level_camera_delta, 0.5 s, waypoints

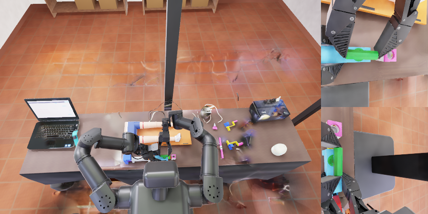R 26 1270 388, 2 76 -65, -100 1 -2, 55. L -15 1316 376, 50 86 2, 5 -1 -100, 30. Camera 1339, 0 84 54, 100 0 0

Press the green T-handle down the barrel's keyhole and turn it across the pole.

R504500500500542500490 L500500500500500500489
